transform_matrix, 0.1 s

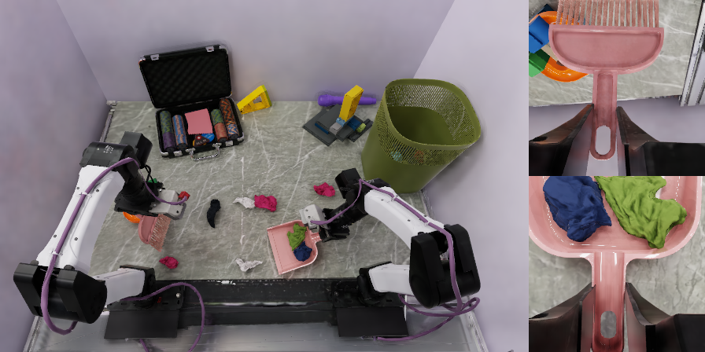R 157 -189 59, -14 56 -81, 97 23 -1, 26. L 181 313 197, 3 -1 -100, -98 18 -3, 21. Camera -180 9 947, 52 -3 -85, -2 -100 3
right matrix: -0.185 0.973 -0.141 0.157 0.793 0.233 0.563 -0.189 0.580 -0.008 -0.814 0.059; gripper: 0.026
left matrix: -0.176 -0.984 0.026 0.181 -0.984 0.176 -0.009 0.313 0.004 -0.027 -1.000 0.197; gripper: 0.021

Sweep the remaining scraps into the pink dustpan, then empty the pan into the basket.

right matrix: -0.202 0.970 -0.132 0.161 0.812 0.241 0.531 -0.194 0.547 0.000 -0.837 0.051; gripper: 0.000
left matrix: -0.059 -0.998 -0.007 0.144 -0.998 0.059 0.017 0.335 -0.016 0.008 -1.000 0.189; gripper: 0.000
